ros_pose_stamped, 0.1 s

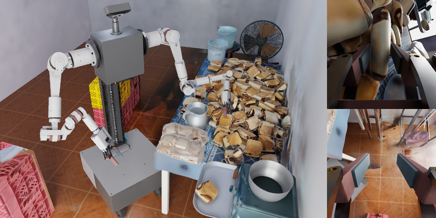R 561 -303 272, 38 32 -87, 64 -77 0, 50. L 451 625 87, 60 -53 -60, 7 -71 71, 35. Base. Head 0 52. Camera 1572 -737 1324, -67 48 -56, 58 81 0
right_pose: {position: {x: 0.5612, y: -0.3027, z: 0.2722}, orientation: {x: -0.908, y: -0.330, z: -0.244, w: 0.090}}
right_gripper: {position: 0.0499}
left_pose: {position: {x: 0.4510, y: 0.6254, z: 0.0866}, orientation: {x: 0.880, y: 0.153, z: 0.280, w: 0.352}}
left_gripper: {position: 0.0354}
base: {forward: 0.0000, left: 0.0000, turn_left: 0.000}
head: {pan: 0.000, tilt: 0.909}

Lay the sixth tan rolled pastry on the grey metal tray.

right_pose: {position: {x: 0.5614, y: -0.3025, z: 0.2722}, orientation: {x: -0.908, y: -0.329, z: -0.243, w: 0.090}}
right_gripper: {position: 0.0507}
left_pose: {position: {x: 0.4512, y: 0.6254, z: 0.0868}, orientation: {x: 0.880, y: 0.153, z: 0.281, w: 0.352}}
left_gripper: {position: 0.0297}
head: {pan: 0.000, tilt: 0.906}
